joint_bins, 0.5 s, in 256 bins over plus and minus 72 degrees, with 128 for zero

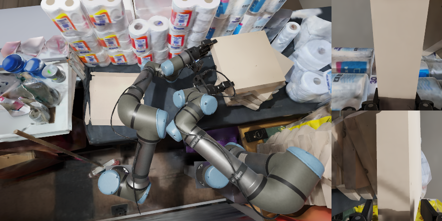R joints -45 -78 -111 -126 33 54, 442 -348 525, 34 -87 -36, 5 -37 93, 67. L joints -110 -140 -70 31 48 89, 702 -308 524, 45 -89 0, 0 0 -100, 39. Camera 78 3 1381, 28 -3 -96, -5 -100 2

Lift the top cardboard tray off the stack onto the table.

134 150 125 126 138 121 203 128 128 128 128 128 128 0
